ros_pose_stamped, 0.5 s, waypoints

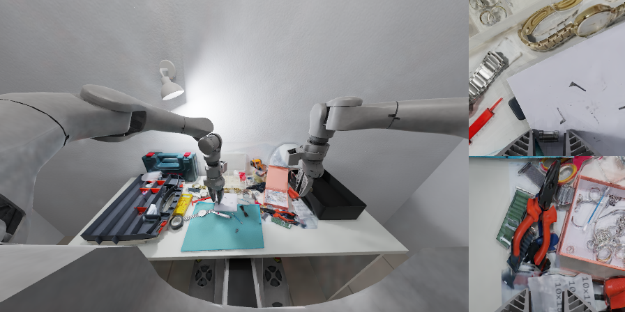R 189 -269 155, 0 0 -100, 100 -4 0, 26. L 247 117 28, -1 0 -100, -44 -90 1, 25. Base. Camera -238 24 585, 86 0 -50, 0 -100 0
right_pose: {position: {x: 0.1889, y: -0.2694, z: 0.1553}, orientation: {x: -0.720, y: -0.694, z: 0.001, w: 0.001}}
right_gripper: {position: 0.0263}
left_pose: {position: {x: 0.2470, y: 0.1174, z: 0.0276}, orientation: {x: 0.974, y: -0.227, z: -0.002, w: 0.003}}
left_gripper: {position: 0.0247}
base: {forward: 0.0000, left: 0.0000, turn_left: 0.000}

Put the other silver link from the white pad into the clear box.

right_pose: {position: {x: 0.1891, y: -0.2695, z: 0.1553}, orientation: {x: -0.720, y: -0.694, z: 0.001, w: 0.000}}
right_gripper: {position: 0.0264}
left_pose: {position: {x: 0.2465, y: 0.1172, z: 0.0240}, orientation: {x: 0.974, y: -0.228, z: -0.002, w: 0.003}}
left_gripper: {position: 0.0257}
